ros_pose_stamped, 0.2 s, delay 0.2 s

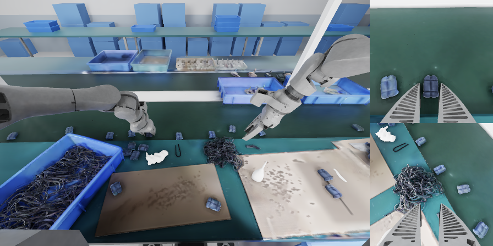R 359 -261 112, 15 31 -94, 90 -44 0, 44. L 472 218 4, 46 0 -89, 0 -100 0, 44. Base. Camera -108 23 596, 75 -1 -67, -1 -100 0
right_pose: {position: {x: 0.3588, y: -0.2615, z: 0.1122}, orientation: {x: -0.837, y: -0.520, z: -0.147, w: 0.093}}
right_gripper: {position: 0.0443}
left_pose: {position: {x: 0.4723, y: 0.2178, z: 0.0040}, orientation: {x: 0.971, y: -0.002, z: 0.238, w: 0.001}}
left_gripper: {position: 0.0444}
base: {forward: 0.0000, left: 0.0000, turn_left: 0.000}

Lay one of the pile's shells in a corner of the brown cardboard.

right_pose: {position: {x: 0.3588, y: -0.2614, z: 0.1123}, orientation: {x: -0.837, y: -0.520, z: -0.147, w: 0.093}}
right_gripper: {position: 0.0459}
left_pose: {position: {x: 0.4758, y: 0.2164, z: 0.0077}, orientation: {x: 0.970, y: 0.000, z: 0.242, w: 0.003}}
left_gripper: {position: 0.0458}
